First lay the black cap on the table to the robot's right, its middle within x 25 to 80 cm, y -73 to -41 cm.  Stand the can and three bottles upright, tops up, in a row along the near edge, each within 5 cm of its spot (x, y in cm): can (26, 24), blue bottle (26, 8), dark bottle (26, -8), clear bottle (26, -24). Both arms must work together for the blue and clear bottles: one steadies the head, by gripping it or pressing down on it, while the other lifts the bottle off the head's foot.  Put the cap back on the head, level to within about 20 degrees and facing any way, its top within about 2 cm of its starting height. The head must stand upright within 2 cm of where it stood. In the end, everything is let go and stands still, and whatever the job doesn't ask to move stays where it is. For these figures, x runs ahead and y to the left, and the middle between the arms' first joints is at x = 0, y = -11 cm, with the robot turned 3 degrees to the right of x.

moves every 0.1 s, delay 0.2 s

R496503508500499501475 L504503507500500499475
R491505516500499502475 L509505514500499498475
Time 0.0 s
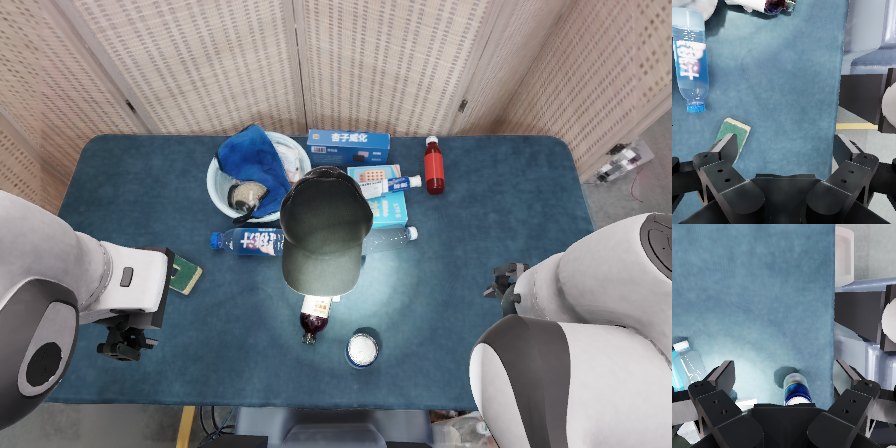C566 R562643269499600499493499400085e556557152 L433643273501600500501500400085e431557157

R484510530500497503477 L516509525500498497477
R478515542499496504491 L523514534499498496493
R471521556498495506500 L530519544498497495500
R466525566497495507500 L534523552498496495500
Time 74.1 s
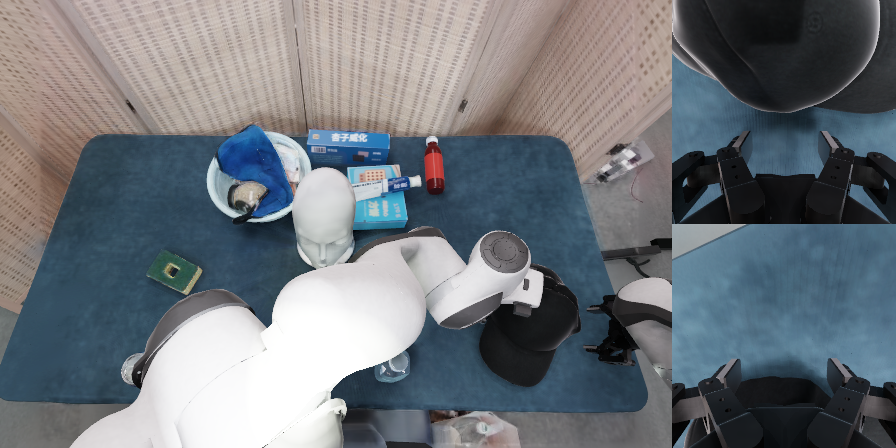C566 R644708277486598512470507405075e596563213 L585708293525597501470508405059e479591247

R498497498
R498497498
R499498497
R499498497
R499497498
R499497498
R499497498
R499497498
R500497498
R500497498
R500498498
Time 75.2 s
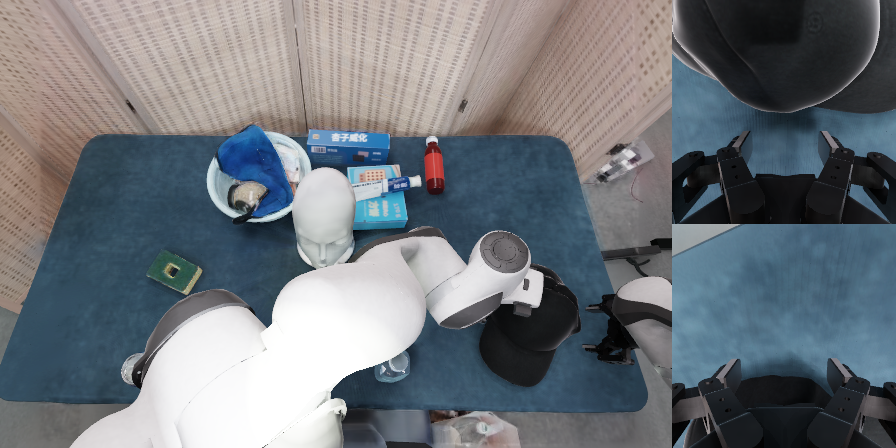C566 R644708277486598512470507405075e596563213 L585708293525597501470508405059e479591247

R500499498
R499500498
R499500498
R499501498
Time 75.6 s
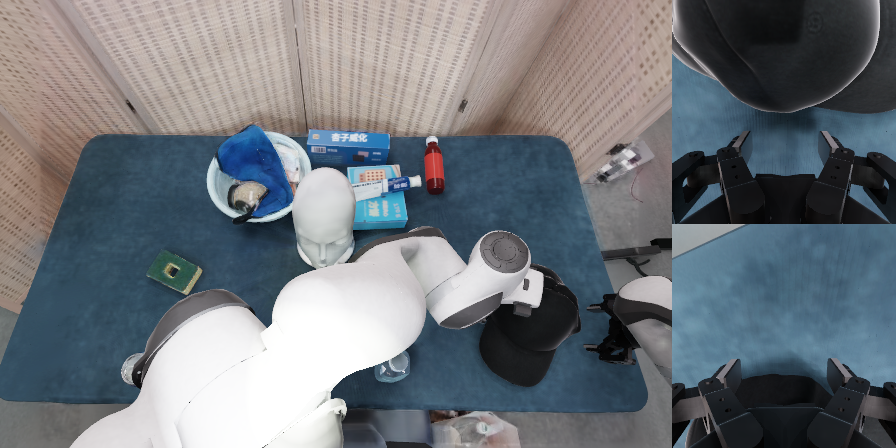C566 R644707277486598512470507405075e595562213 L585708293525597501470508405059e480591247

R491503500500500499485 L507502498
R483505502499500499485 L514504496499499499500
R475504506499500499486 L523504493
R470503510 L529503491
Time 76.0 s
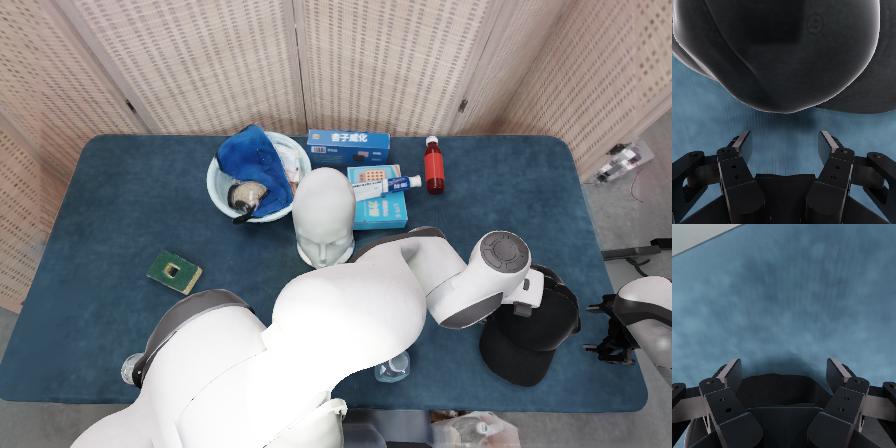C566 R642708277485598511471506405061e595562213 L586708293525597501471508405059e480592246

R470501512 L529502491
R473500512501502498500 L527502492
R477501509 L522500493
R477502509 L521500492
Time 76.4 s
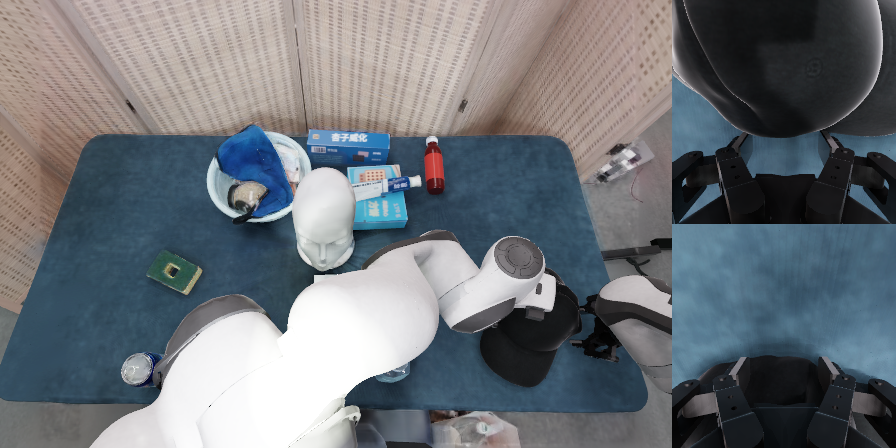C566 R637708278487599511473507404060e593561214 L592709292524597501472508404059e483595246

R472492510 L524489489
R468481512499501502500 L527477487499499497500
R466462513499499502500 L529457486499498497500
R464447512498498503500 L530439483499497497500
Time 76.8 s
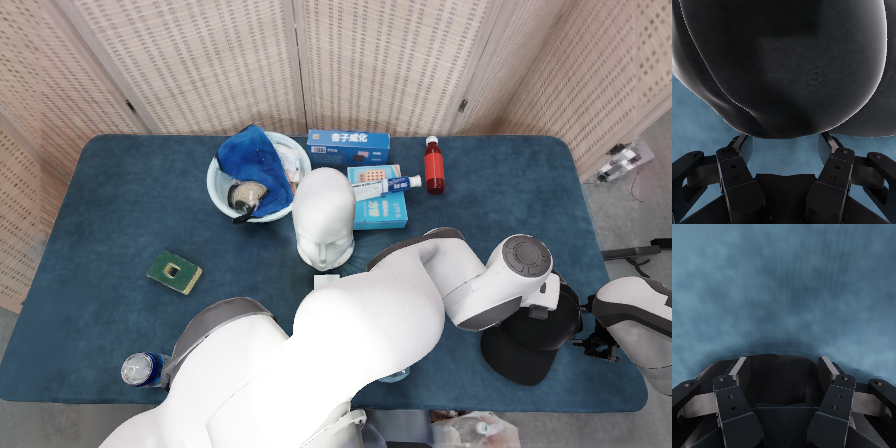C566 R638706279489599512473508404060e590560213 L592708293522597501472507404059e484595245

R462429511498497504500 L528417480498496497500
R461419510497496505500 L525400478498495496500
R451415514497495506500 L515392480497494495500
R442417518497494507500 L504390483497494494500
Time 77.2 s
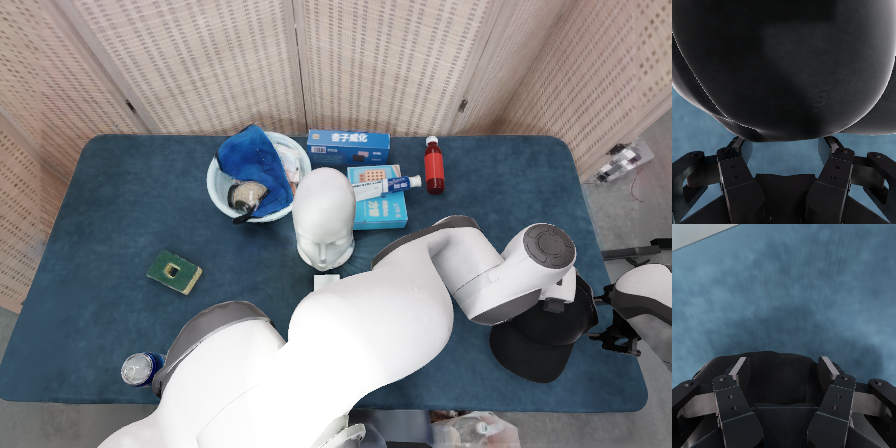C566 R638687281491599511476508403060e578554207 L593694294519598503476507403059e482589242

R422432526497493508500 L485402491496493493500
R405446532496492508500 L468416497496493492500
R390461537495492509500 L454431502495493491500
R382470539495492509500 L446440506496494491500
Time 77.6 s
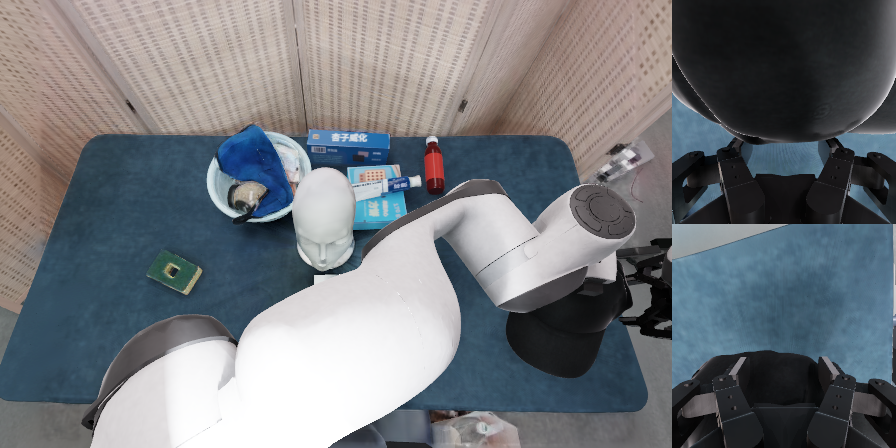C566 R630659286491599510482508402060e562550199 L585667297516599504483507402059e474576236

R380474538495493509500 L445444507496495491500
R381474537495493509500 L446444507497495491500
R382472535495493509500e485500492 L449443507498495491500
R383471535495492509500e491500495 L451443507498495491500
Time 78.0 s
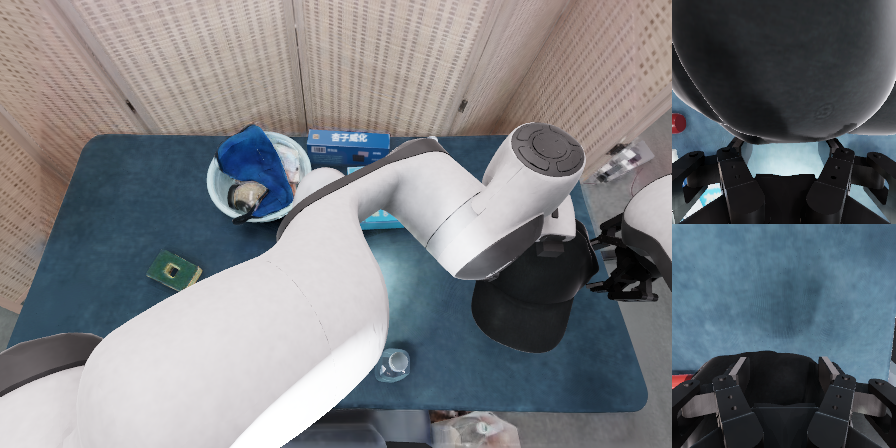C566 R606647298490599508489506401060e552549196 L560653305514599502490504401059e461564230

R382473534496492509500 L450447508499494491500
R380476534495492509500 L449452509499494490500
R377483532495492509500 L447461508499495491500
R374489531495492509500 L444470508499495491500
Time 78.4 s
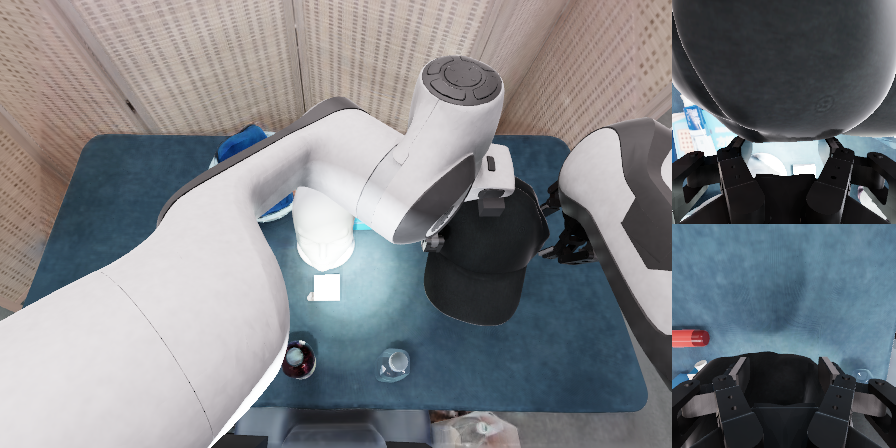C566 R582636309489599506495505400060e548549194 L535640313514599502497502400059e450556222

R372498530494492509500 L442478508500494491500
R371503529494492510500 L442485508500494491500
R372507529493492510500 L444489507500494491500
R373508528493491510500 L446490507500495491500
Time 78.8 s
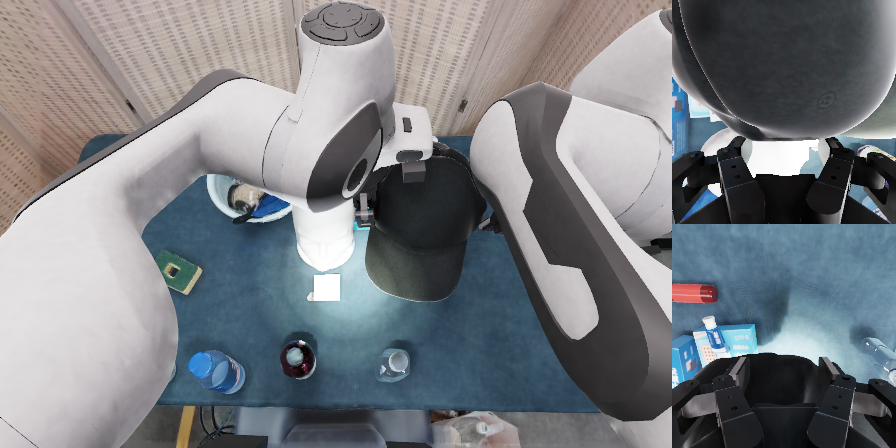C566 R554631317489599505501505400060e547550197 L507635319513599501504501400059e443552215

R383516527493492509500 L454499506500495491500
R391524526494492510500 L460507505501495491500
R414538521495494510500 L481522501501497491500
R433548517496496510500 L498534499502498491500
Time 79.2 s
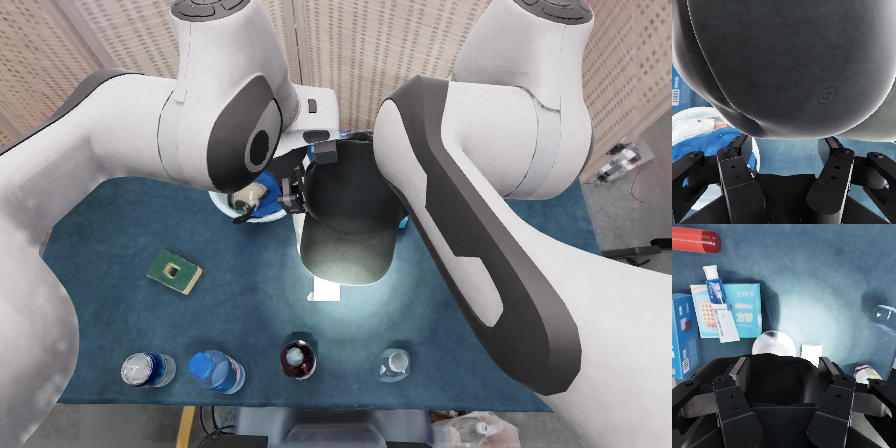C566 R529634323489599501508502400060e551551205 L481635323513599501510499401059e439551211

R451550512496498509500 L514538496502500492500
R462548509497499508500 L521538495502501492500
R467538506498500507500 L523531496501501492500
R470530505499501507500 L522524497501501493500
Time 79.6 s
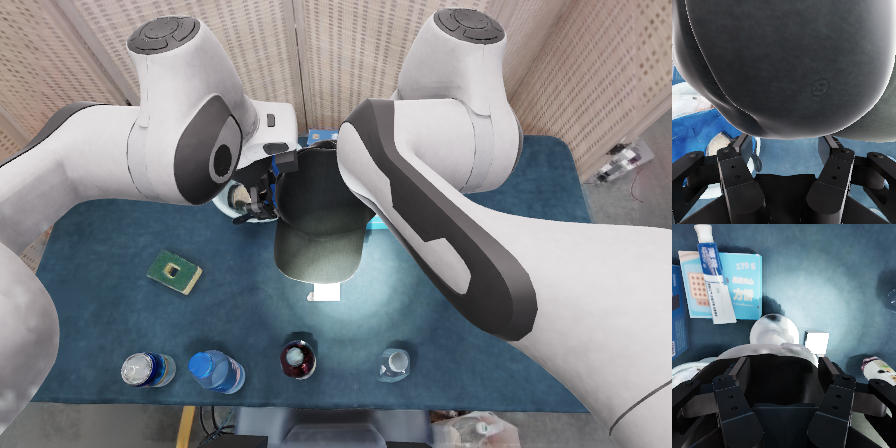C566 R521646326486599497512499401060e557553214 L473646324514599502512500401059e437551211

R470518505500501506500 L522513498501501493500
R471510505500501505500 L523505498502501493500
R471506505500501505500 L523500498502501493500
R471504504500501505500e498504510 L523499498502501493500
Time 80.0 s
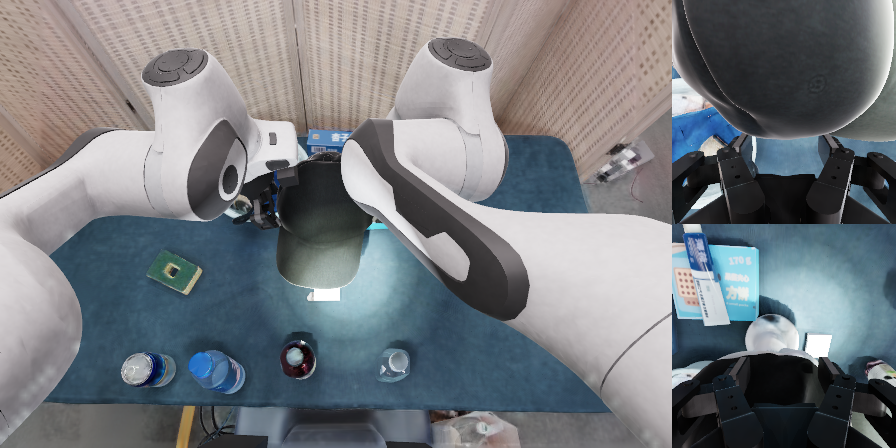C566 R521653327484599496512498401060e559554218 L473652323514599501513499401059e437551213

R471504504500501505500e498504510 L523499498501501493500
R471504504500501505500 L523499498501502493500
R471503504500501505500 L522499498501502493500
R471502504500501505500 L522499498501502493500
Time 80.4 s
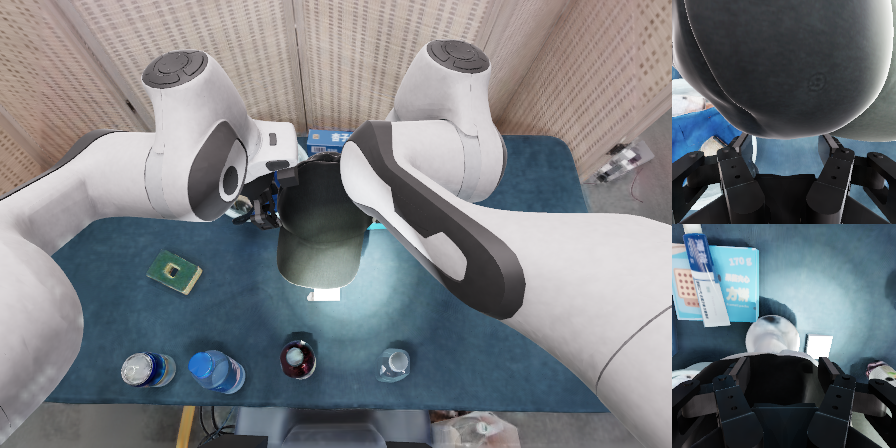C566 R521654327485599496512498401060e559554218 L473652324514599502513500401059e437551213

R471501504500501505500 L522499498501501493500
R470501504500501505500 L522499498501501494500
R470510505501498506500 L523507496502498494500
R471519507502495506500 L523515494503496494500
R471528507502494507500 L524524493503494495500
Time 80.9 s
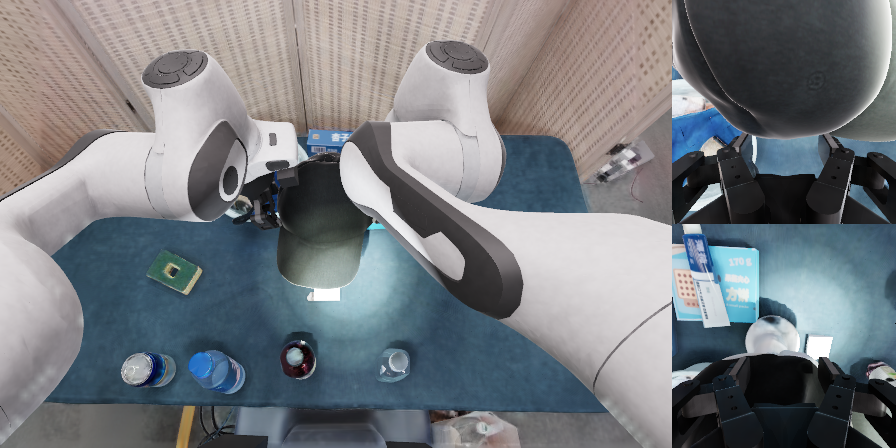C566 R521654327485599497512498401060e559554219 L473653324515599502512500401059e437551213

R471535507501493507500 L525529492503494495500
R472535506500495506500 L525527493502495495500
R471532505500496506500 L525523495501497495500
R471526505500497506500 L524518496500498495500
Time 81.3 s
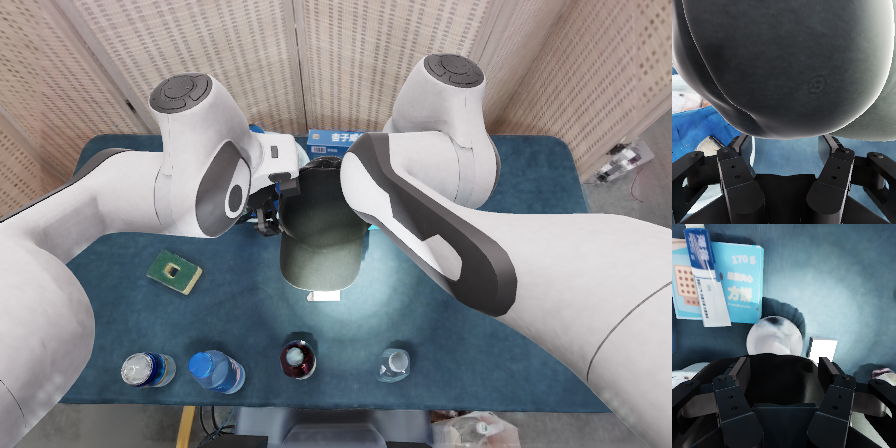C566 R521660328484599498515500401060e560555221 L473660323514599505517503401059e438552214

R471522504500498505500 L524515497500499495500
R472516504500498505500 L525509498501499495500
R472511504501498505500 L525504498501499495500
R472509504501498505500 L524501498501499495500
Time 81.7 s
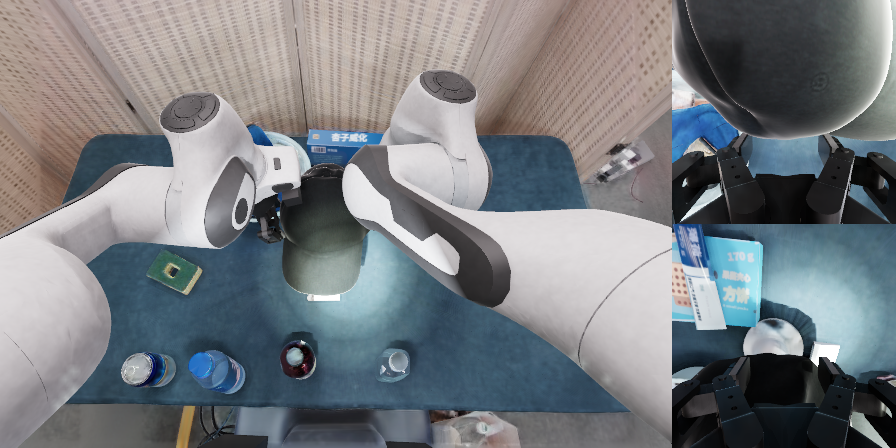C566 R520665328483599497517500401060e561557224 L473665322514599504517502402059e438552216

R472508504501498505500 L524500498501499495500
R472508503500498505500 L524500498501499495500
R472508503500498505500 L524500498501499495500
R472508503500498505500 L524500498501499495500
R472508503500498505500 L524500498501499495500
R472508503500498505500 L524500498501499495500
R472508503500498505500 L524500498501499495500
R472508503500498505500 L524500498501499495500
R472508503500498505500 L524500498501499495500
R480508504500498505500 L516501497501499495500
R488507505500498505500 L508501496501499495500
R501506505500498505500 L495501494501499495500
R514504506500499505500 L482501493501499495500
R527495503500499505500 L467493487501500495500
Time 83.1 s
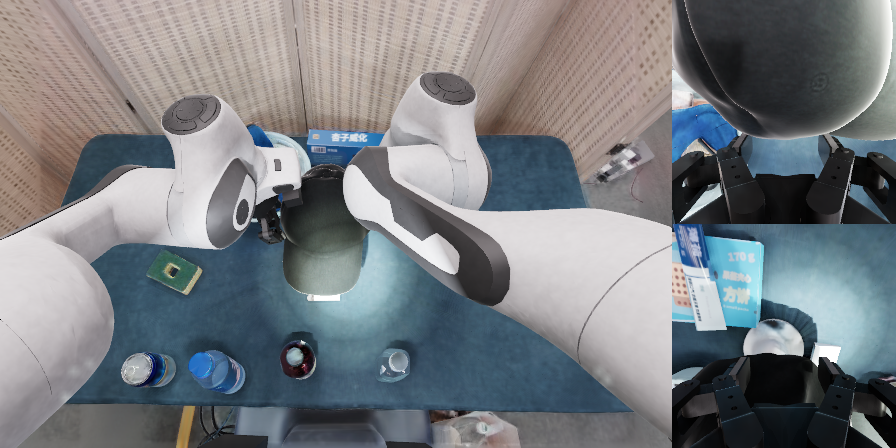C566 R521665328483599497518500402060e562557224 L473665322515599505518502402059e438552216

R539485500500500505500 L454485480501500496500
R542474495500501504500 L453475472501501497500
R540465491 L457466464
R531463489 L467465463500501497500
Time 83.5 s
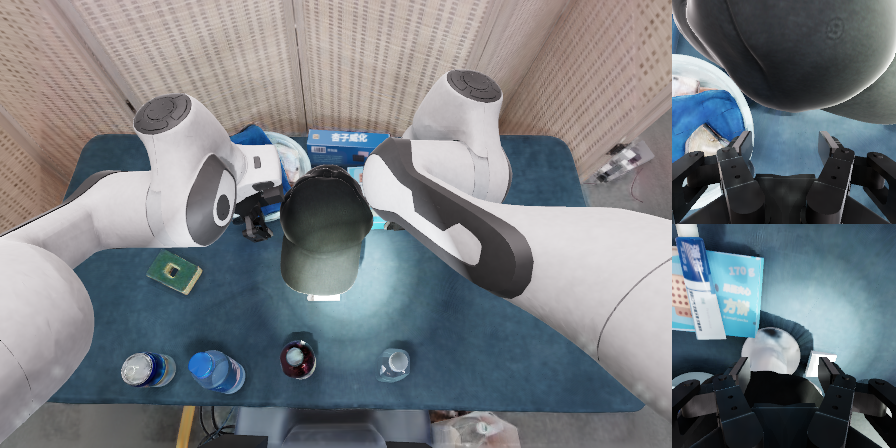C566 R531664328480598496519500402060e563556222 L463664323516599506519502402059e436551213

R524465488 L475468464500501497500
R517474490 L482477468500502497500
R513482492 L487485472500502497500
R507491495 L492493478500502497500
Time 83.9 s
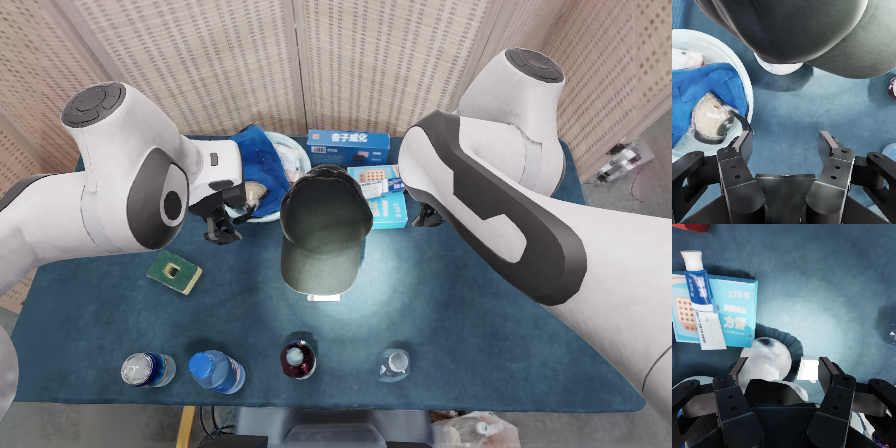C566 R540653325480598496518500402060e561553215 L453653317516599506520503402059e434549204

R503496497 L496499482500502497500
L499501484499502497500
L500502485499502497500
L500501486499502497500
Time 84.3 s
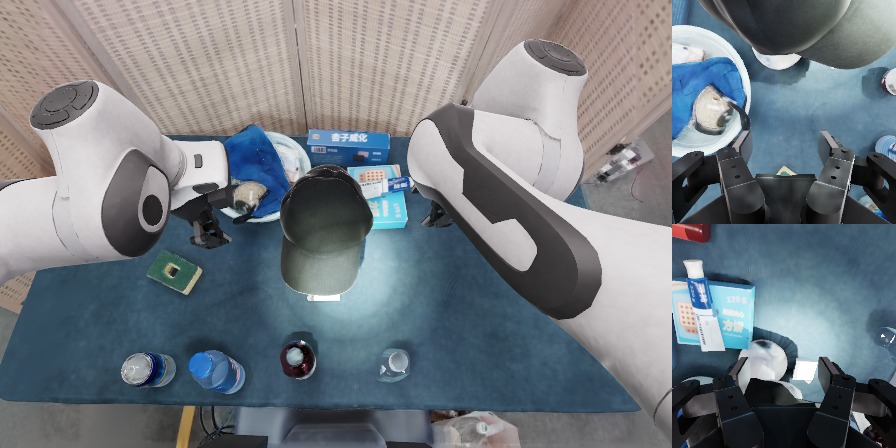C566 R542651324481598496518500402060e559552212 L451651315516599507520503402059e434549199

L500501486499502497500
L500500488500502497500
L500499491
L500498494
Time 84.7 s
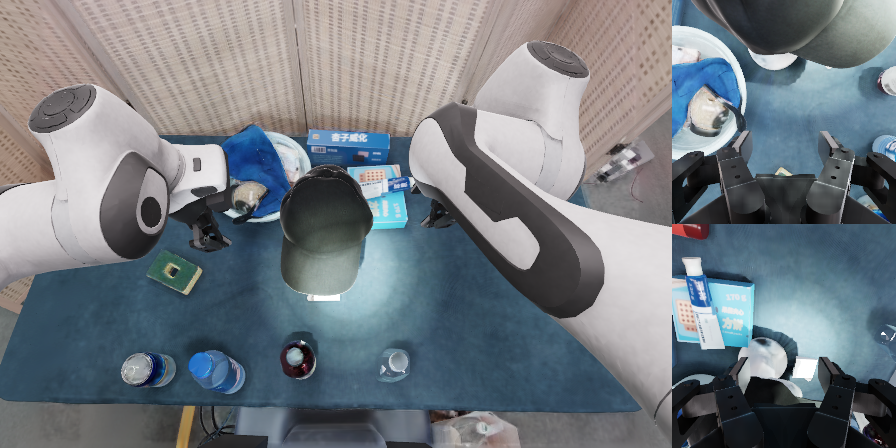C566 R542651324479598496518500402060e559552212 L451652313518598505519502402059e434549198

L501498497
L502499500
L502501502
R500501502 L501502502
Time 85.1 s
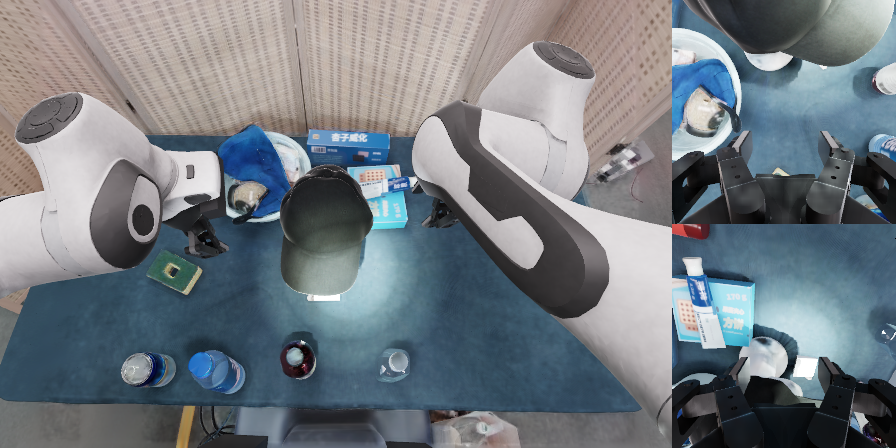C566 R542651324479598497518500402060e559552212 L451651311519598506518503402059e434549196

R500501502 L500502503
R499501502 L500502503
L500502503
L500502503
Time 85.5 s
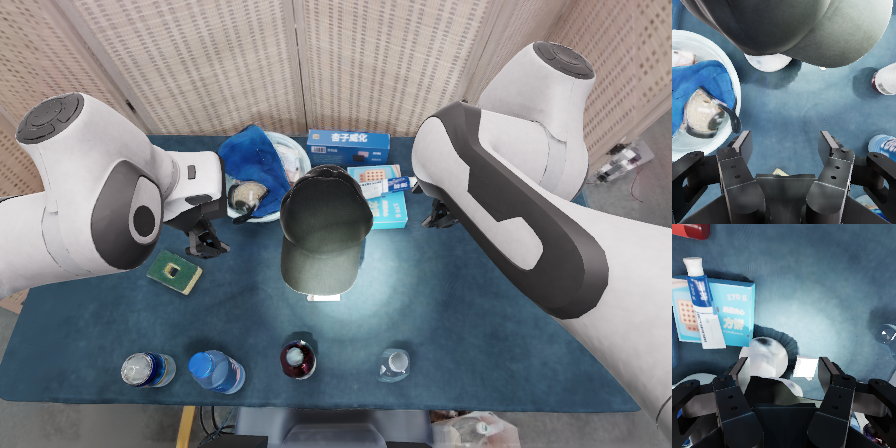C566 R542651324479598497518501402060e559552211 L451651311519598506518503402059e434549196

L500502503
L500502503
L500502503
L500501503
L500500503
L500499503
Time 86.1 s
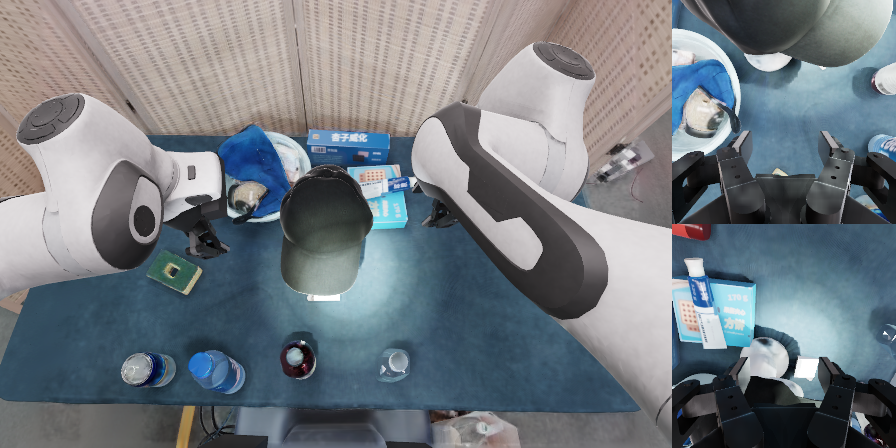C566 R542651324479598497518501402060e559552211 L451652311519598506518502402059e434549196

L500498503
L500498503
L500499502
hold
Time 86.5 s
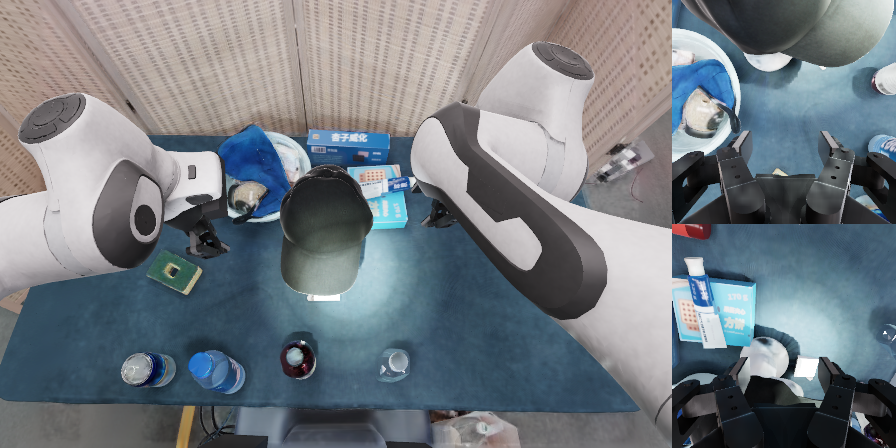C566 R542651324479598497518501402060e558552211 L451652311519598506518502402059e434549196

hold
hold
hold
hold
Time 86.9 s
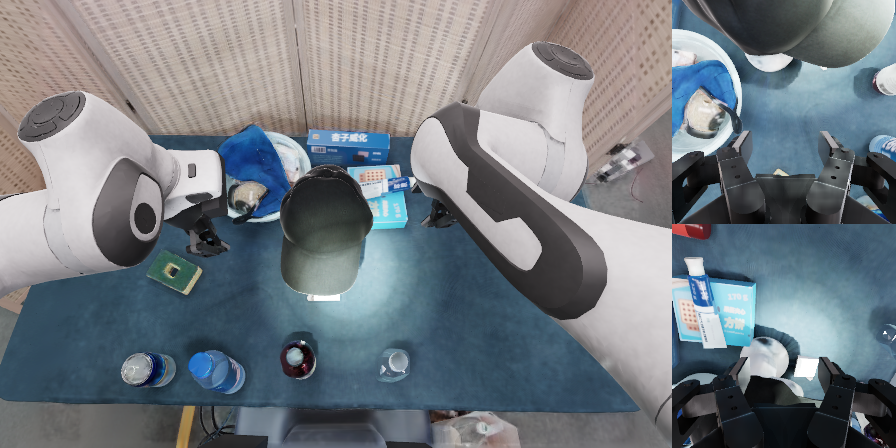C566 R542651324479598497518501402060e558552211 L451652311519598506518502402059e434549197

hold
hold
hold
hold
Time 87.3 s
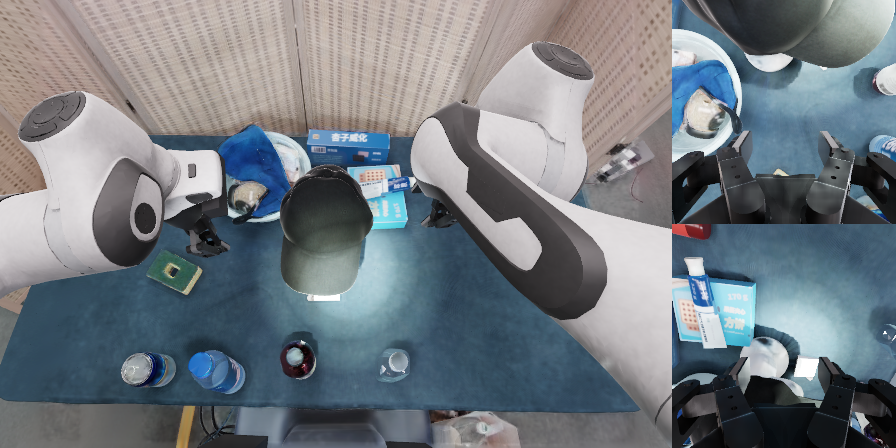C566 R542651324479598497518501402060e558552211 L451652312519598506518502402059e434549197

hold
hold
hold
hold
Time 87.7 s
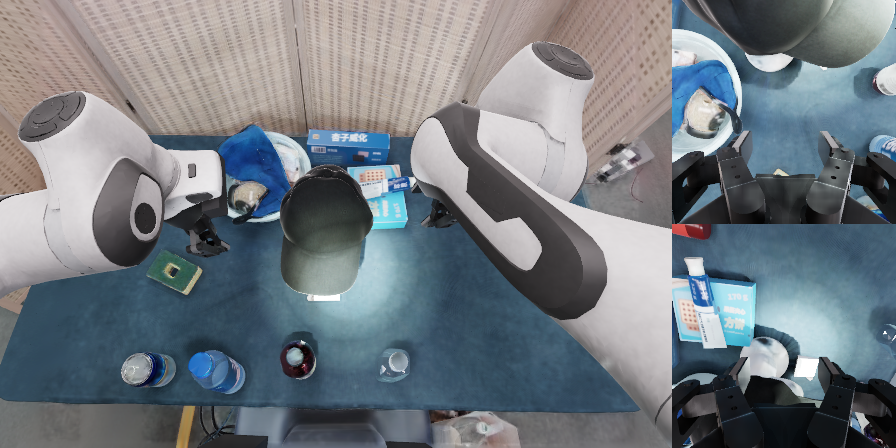C566 R542651324479598497518501402060e558552211 L451652312519598506518502402059e434549197

hold
hold
hold
hold
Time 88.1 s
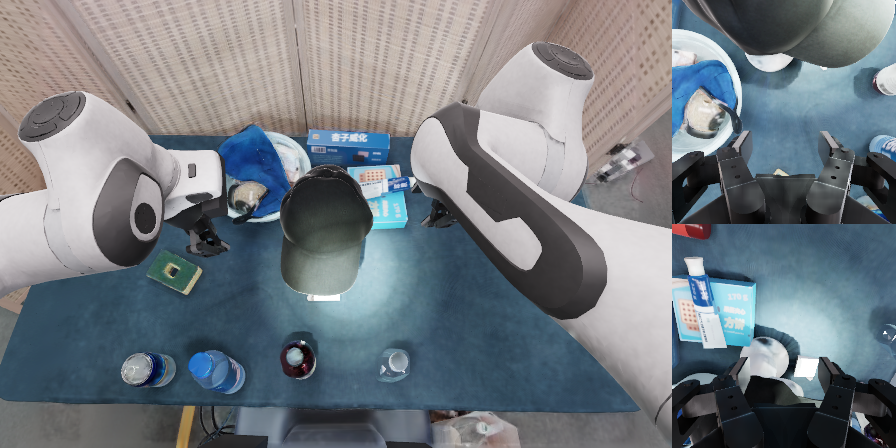C566 R542651324479598497518501402060e559552211 L451652312519598506518502402059e434549197

done
